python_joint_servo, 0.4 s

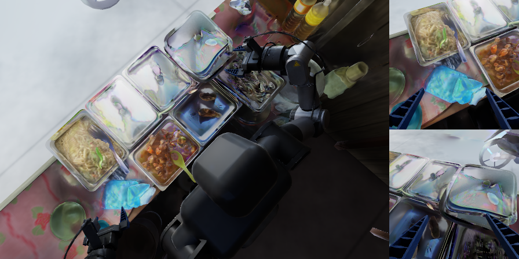R joints 16 -51 -58 -122 88 -79 67, 341 -422 289, 76 29 -58, 37 -93 1, 101. L joints 42 52 68 -133 -74 -77 -66, 244 396 269, 62 -28 -73, -40 -92 1, 101. Camera 147 15 1049, 12 -12 -98, -72 -70 0
right.servo_j([0.274, -0.891, -1.011, -2.131, 1.535, -1.374, 1.164])
right.gripper.move(0.101)
left.servo_j([0.728, 0.915, 1.189, -2.314, -1.290, -1.345, -1.156])
left.gripper.move(0.101)

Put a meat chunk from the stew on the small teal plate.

left.servo_j([0.834, 1.650, 1.050, -2.408, -1.353, -1.288, -1.733])
left.gripper.move(0.087)
